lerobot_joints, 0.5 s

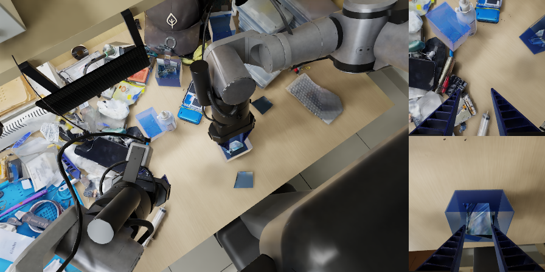R joints -68 -20 67 -85 -77 89 -7, 233 20 53, -26 3 -97, -12 -99 0, 44. L joints -40 104 -71 -138 51 24 65, 271 253 121, 35 -35 -87, -71 -71 0, 51. Camera 144 183 732, 22 -15 -96, -55 -84 0
{"right_j1.pos": -68.0, "right_j2.pos": -20.2, "right_j3.pos": 67.2, "right_j4.pos": -84.7, "right_j5.pos": -77.4, "right_j6.pos": 89.1, "right_j7.pos": -7.2, "right_grip.pos": 42, "left_j1.pos": -39.5, "left_j2.pos": 104.4, "left_j3.pos": -71.1, "left_j4.pos": -137.8, "left_j5.pos": 51.2, "left_j6.pos": 24.4, "left_j7.pos": 65.5, "left_grip.pos": 50}

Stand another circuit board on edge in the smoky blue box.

{"right_j1.pos": -72.5, "right_j2.pos": -22.9, "right_j3.pos": 66.6, "right_j4.pos": -89.4, "right_j5.pos": -82.6, "right_j6.pos": 90.8, "right_j7.pos": -3.5, "right_grip.pos": 42, "left_j1.pos": -39.5, "left_j2.pos": 104.4, "left_j3.pos": -71.1, "left_j4.pos": -137.8, "left_j5.pos": 51.2, "left_j6.pos": 24.4, "left_j7.pos": 65.5, "left_grip.pos": 49}
